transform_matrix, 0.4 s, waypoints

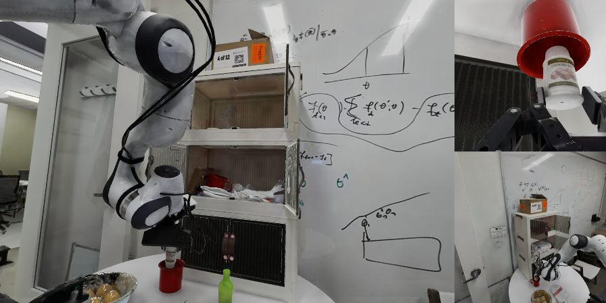R 672 92 143, 53 29 -80, -45 89 2, 43. Camera 3 -410 423, 91 41 8, 41 -91 4
matrix: -0.717 -0.454 0.529 0.672 -0.352 0.891 0.287 0.092 -0.602 0.019 -0.798 0.143; gripper: 0.043

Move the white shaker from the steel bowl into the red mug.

matrix: -0.708 -0.448 0.546 0.678 -0.352 0.894 0.276 0.090 -0.612 0.004 -0.791 0.092; gripper: 0.004
